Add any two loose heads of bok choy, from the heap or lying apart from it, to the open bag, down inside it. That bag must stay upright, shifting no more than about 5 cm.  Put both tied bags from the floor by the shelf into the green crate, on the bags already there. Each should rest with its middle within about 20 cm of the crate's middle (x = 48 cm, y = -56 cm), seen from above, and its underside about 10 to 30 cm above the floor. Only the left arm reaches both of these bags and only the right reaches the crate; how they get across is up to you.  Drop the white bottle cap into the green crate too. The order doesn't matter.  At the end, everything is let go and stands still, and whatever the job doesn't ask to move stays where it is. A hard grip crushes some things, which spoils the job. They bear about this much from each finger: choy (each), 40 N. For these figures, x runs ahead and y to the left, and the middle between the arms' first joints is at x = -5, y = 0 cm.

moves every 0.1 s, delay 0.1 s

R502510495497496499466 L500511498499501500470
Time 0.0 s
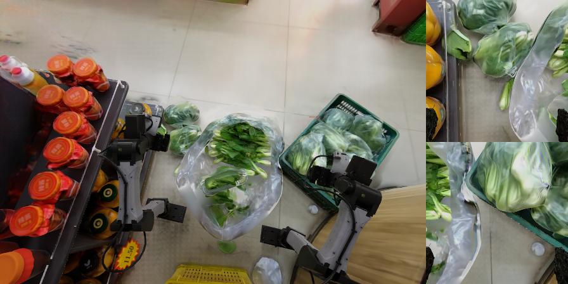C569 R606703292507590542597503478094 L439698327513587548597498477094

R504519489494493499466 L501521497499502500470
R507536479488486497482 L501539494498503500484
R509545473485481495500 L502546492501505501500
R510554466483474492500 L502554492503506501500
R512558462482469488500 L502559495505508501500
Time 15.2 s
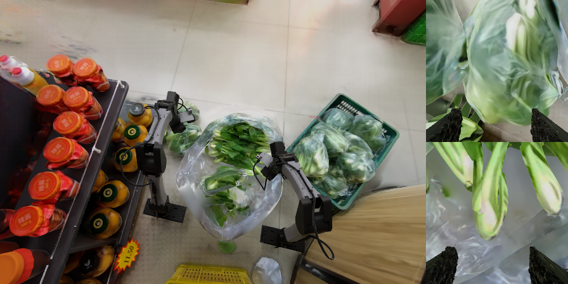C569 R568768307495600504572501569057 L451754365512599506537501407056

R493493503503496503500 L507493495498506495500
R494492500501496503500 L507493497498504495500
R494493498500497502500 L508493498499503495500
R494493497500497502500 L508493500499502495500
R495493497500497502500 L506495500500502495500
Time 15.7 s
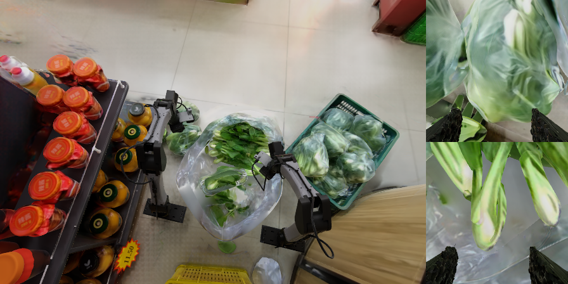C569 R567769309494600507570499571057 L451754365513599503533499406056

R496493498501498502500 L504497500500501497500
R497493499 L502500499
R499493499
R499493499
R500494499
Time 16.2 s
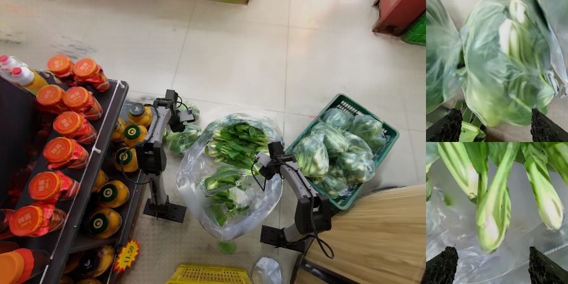C569 R565769308492599507569500573057 L452753364517599503531497405056

R500494499
R501497499
hold
hold
hold
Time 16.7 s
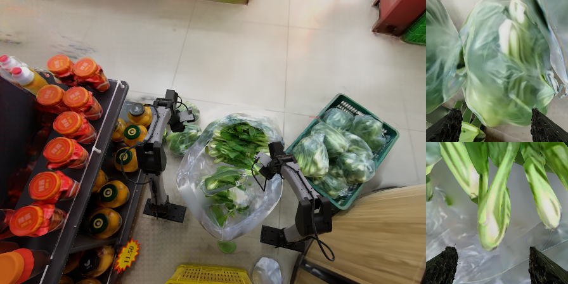C569 R565767308492599508569500573057 L452753364517599503531497405056

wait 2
R500513500 L500511500
R499526500 L501521500
R498539500500502500500 L501534500
R497548501 L502542501
R496546505 L503539504
R496540507 L503534506
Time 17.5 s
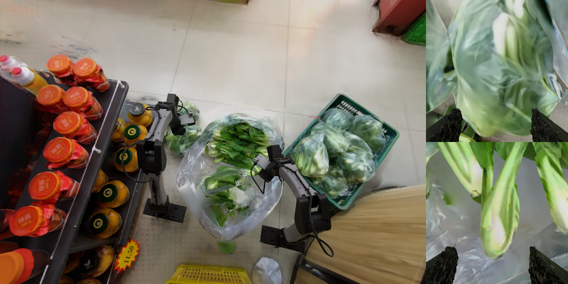C569 R565775306493600506568501573057 L452761363516599500531495405056

R496533509502503500500 L503528507503500500500
R496531508502503500500 L504526506
R497531505 L504526505502500500495
R498530502 L504527503501500500495
R499526502499503500495 L504520502501500500492
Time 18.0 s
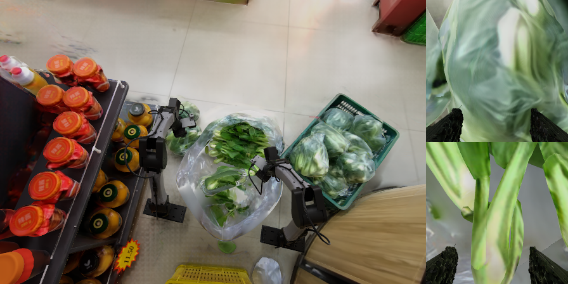C569 R564783308492599507568500573057 L452771364517599501531496405054

R500522501499503500495 L503514501501500500492
R500519500499503500492 L503508500502500500492
R500516499499503500492 L503506500501500500492
R500516498499502500492 L503506498501500500492
R500516497498502500492 L503504499501500500492
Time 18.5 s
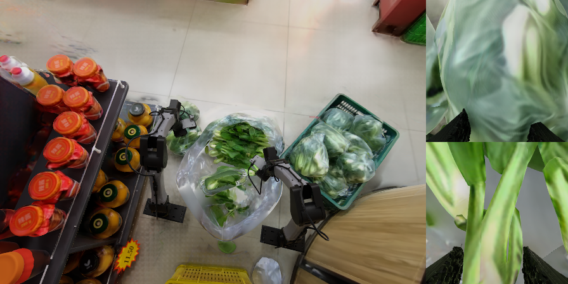C569 R564785309492599508568499573045 L453774365517599502531497405038

R500516497498502500492 L502504499500500500492
R500513497498502500492 L501502498500500500492
R501510496498502500492 L500502498500499500492
R501509495498501500492 L500502498500499501492
R501508495498501499492 L500502498500500501492
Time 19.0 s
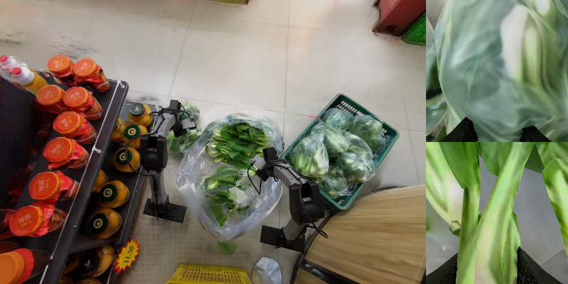C569 R564787309492599509569499572035 L453775364517598502531496405026

R501508495498501499492 L499502499500499501492
R501507495497501499492 L499502500500499501492
R501507495497500499495 L499502500500499501492
R501507495497500499495 L499502500500499501493
R501507495497500499506 L499502500500499501494
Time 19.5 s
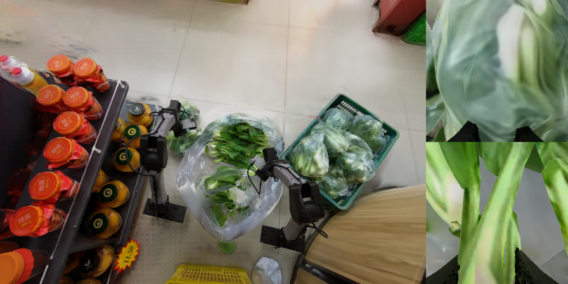C569 R563787309492599509570499572033 L453775364518598502531496405022

R501507495 L499502500500499501495
R501507495 L499502500500499501506
R501507495
R501507495
R501507495
R501507495
R501507495
R501495495
R501483495
R501469496 L499493500
R501455496 L499483500
R501434496 L499471501
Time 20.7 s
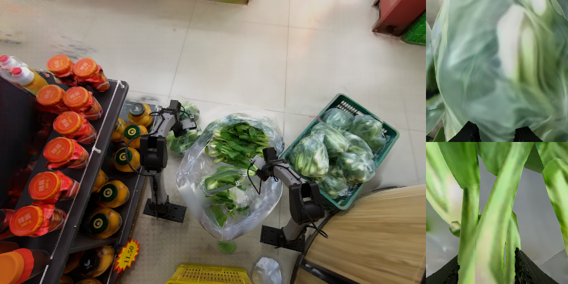C569 R563786309492599508570500572033 L453775364518598502531496405021

R501418497 L499459501
R501411501 L499451501
R501411500 L501446504
R503426494 L502453505504500500500
R504440489 L502460504505500500500
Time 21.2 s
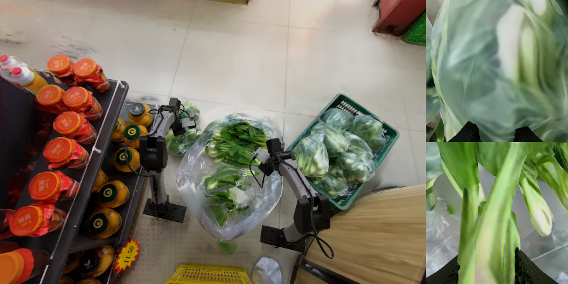C569 R562762312492599509570500572033 L452770364516599498531493405021

R505459486 L502465503504500500500
R505471488 L502466503504500499500
R505476492 L502466504505500499500
R504476496503500500500 L503466506506500499500
R503476499504500500500 L503469507506500499500
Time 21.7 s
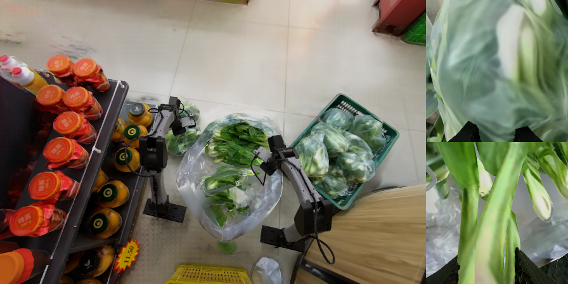C569 R563755309492600503570503572033 L452768363516599497532492405021

R503476500505500500500 L503472505506499499500
R502478501505500500500 L502477503505500499500
R502485501504500500500 L502484501504500499500
R502495500 L502493504503500499500
R502502500 L503499506
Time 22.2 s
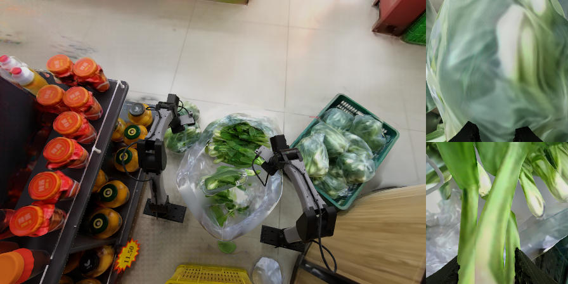C569 R563749309492599508570500572033 L452760363516599500532495405021

R502503501 L502502507
R501503501 L502502507
R501503501 L502502507
R501503501 L502502506
R501503501 L502502506
R501503501 L502502505
R501503501 L502502505
R501503501 L501502505
R500503501 L501502505
R500502501 L501502504
R500502501 L501502504
R500502501 L500502503
R500502501 L499502502
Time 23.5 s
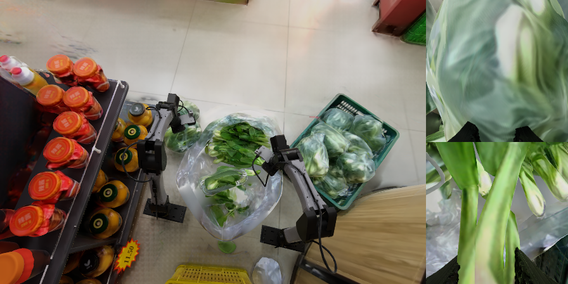C569 R563749309492599508570500572033 L453760364517599501532496405022

R500502500 L499502501
R500502500 L498502500
R500502500 L498502500
R500502499 L498502500
L499502500
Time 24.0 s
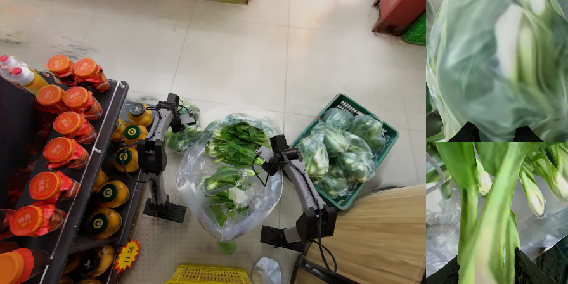C569 R563749309492599507570501572033 L453760364517599502532496405022

L499502500
L499502500
R496486498499497500500 L499503488499506501500
R492472497499494500500 L499503476499512501500
R474464493500482500500 L499504454499523501500
R458463486500471500500 L499501433499532501500
R440480474498458499500 L500494415497539501500
R433493468496451498500 L501490409497543501500
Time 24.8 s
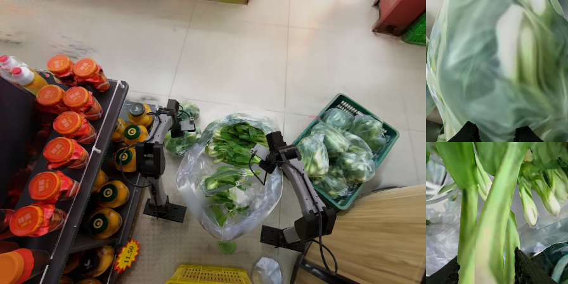C569 R554739309491599510555497583033 L452763356517599502513499401022

R436502469495451498500 L503494411497545500500
R439501473496453499500 L503500412496545501500
R454507480497462501500 L501511424494538501500
R465513484498471502500 L500520435493530501500
R481522488497482502500 L498530453493520501500
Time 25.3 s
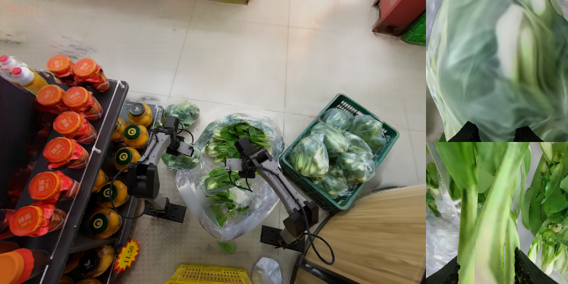C569 R529742300492600501496499600033 L453762330515599496463502407022

R488530492498490503500 L497535464493513501500
R492537495498495503500 L497534472494508501500
R491539497499497504500 L498535474493506501500
R488537500500498505500 L497529473491504502500
R488536501500498505500 L497524470489504502500
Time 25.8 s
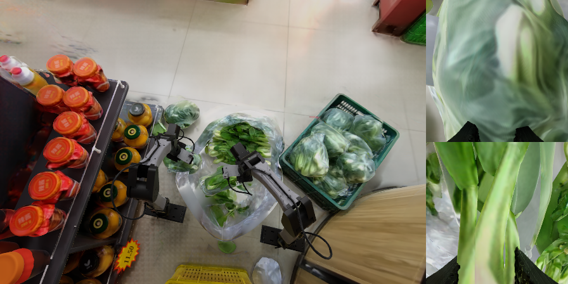C569 R529754298494600498489501599033 L453769329516599500456507411022

R488534500500498505500 L496519467488503502540
R489531499499498505500 L496517466487503502540
R489521497499499505500 L495517464486503503536
R493516496498499503500 L495517462486503503515
R496513495497500502514 L495517462486502503508
